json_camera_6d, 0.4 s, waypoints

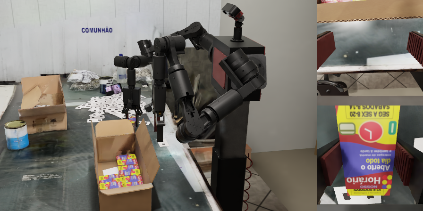R -151 106 2111, -1 94 34, -96 -10 27, 50. L -1 122 1438, -1 94 33, -12 -33 94, 86. Camera 862, 0 -94 -34
{"right": {"position": [-0.151, 0.106, 2.111], "rotation": [-0.291, 0.319, -0.902, -0.957, -0.104, 0.272], "gripper": 0.050}, "left": {"position": [-0.001, 0.122, 1.438], "rotation": [-0.993, 0.028, -0.112, -0.115, -0.331, 0.937], "gripper": 0.086}}

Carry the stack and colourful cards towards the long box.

{"right": {"position": [-0.113, 0.152, 1.979], "rotation": [-0.588, 0.262, -0.765, -0.809, -0.189, 0.557], "gripper": 0.039}, "left": {"position": [-0.001, 0.122, 1.438], "rotation": [-0.993, 0.028, -0.112, -0.115, -0.331, 0.936], "gripper": 0.086}}
